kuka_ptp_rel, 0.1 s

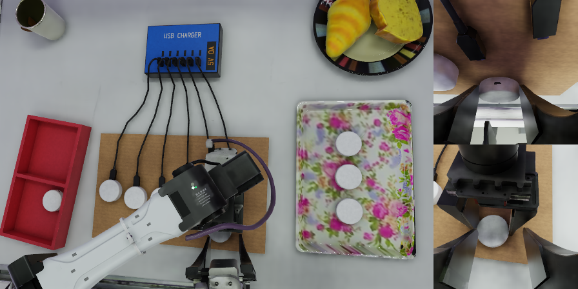R joints 79 74 20 5 63 49, 182 -100 62, 93 12 -35, 11 -99 -6, 59. L joints -55 144 126 -79 7 -55, 207 -83 19, -18 2 -98, 0 -100 -2, 49. Camera 300 -206 705, 11 19 -98, 2 -98 -19

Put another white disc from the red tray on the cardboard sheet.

R: GRIP(59.5)
L: PTP_REL {A1 0.01, A2 -0.09, A3 -0.17, A4 0.07, A5 -0.01, A6 0.01}
L: GRIP(33.7)
